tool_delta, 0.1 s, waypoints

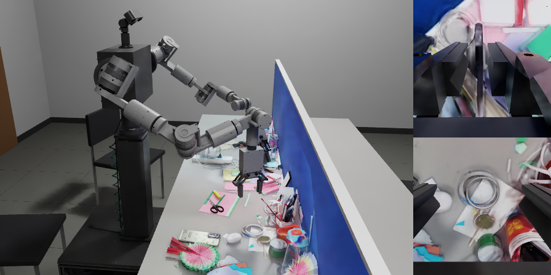R 179 757 1388, 0 100 1, 93 -1 36, 74. L 338 852 1958, 31 86 -39, -78 -1 -63, 19. Camera 917, 0 34 94, 100 0 0

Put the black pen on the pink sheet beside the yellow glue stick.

R502498501501500501501 L489500532500499500504
